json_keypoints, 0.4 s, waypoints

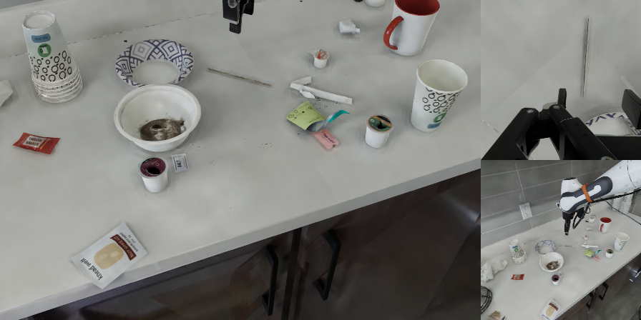R 720 158 138, 3 3 -100, -77 64 0, 60. Camera -111 439 752, 62 -21 -76, -31 -95 1
{"arm": {"points": [716.3, 153.5, 258.1, 750.8, 131.9, 138.3, 689.4, 183.4, 138.2]}}

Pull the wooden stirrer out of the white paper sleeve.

{"arm": {"points": [707.0, 151.3, 261.4, 742.6, 131.8, 141.6, 680.7, 182.8, 141.7]}}
